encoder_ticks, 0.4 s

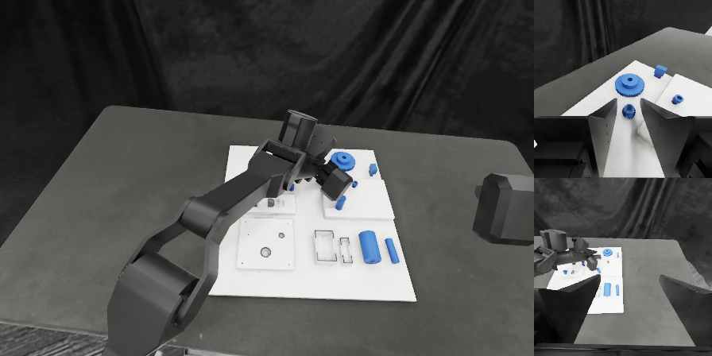R joints -1 70 74 -44 -1 0, 353 -251 285, 77 1 -64, 0 -100 0, 86. L joints -25 150 122 -6 17 13, 601 -83 44, 59 -60 -55, -72 -70 -1, 32. Camera 143 35 547, 62 3 -78, 8 -100 2
2038,2842,2893,1546,2038,2043,86,1765,3760,3437,1975,2243,2190,32

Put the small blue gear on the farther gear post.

2038,2842,2893,1546,2038,2043,86,1767,3769,3423,1997,2244,2192,24
